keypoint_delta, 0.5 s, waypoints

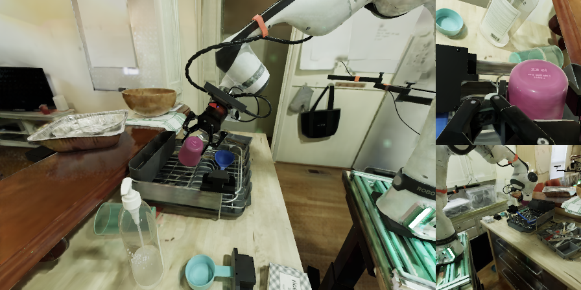R -70 245 477, -48 62 -62, -87 -44 23, 63. Camera 458, 1 44 90, 100 -3 0

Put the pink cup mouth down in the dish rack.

R468562552407420497493487522
